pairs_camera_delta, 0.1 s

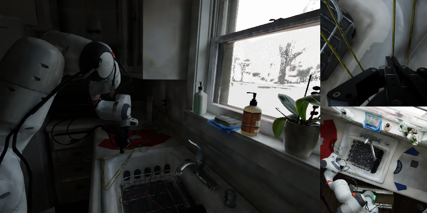R -226 268 929, -6 97 21, -81 -18 56, 4. Camera 517, 3 -98 -22

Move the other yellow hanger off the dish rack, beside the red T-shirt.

position x=+2 y=+6 z=-2 rotation rx=+0.1 ry=+0.8 rz=-1.3 grip=-4
